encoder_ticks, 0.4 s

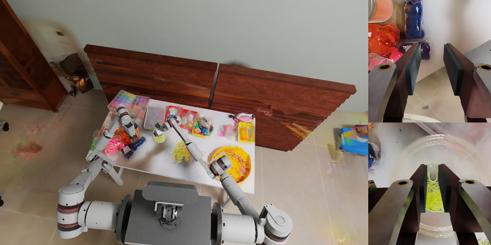R joints 158 -116 -127 -35 25 76 3, 603 176 70, 34 28 -90, 65 -76 0, 13. L joints -129 -80 124 -115 -43 136 -16, 475 300 198, 0 -1 -100, -65 -76 0, 27. Camera -104 -37 1333, 54 3 -84, 9 -100 3
3848,733,608,1645,2329,2916,2076,13,575,1139,3454,744,1559,3600,1870,27

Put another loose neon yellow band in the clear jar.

3854,733,612,1637,2329,2931,2074,25,575,1139,3454,744,1559,3600,1870,28
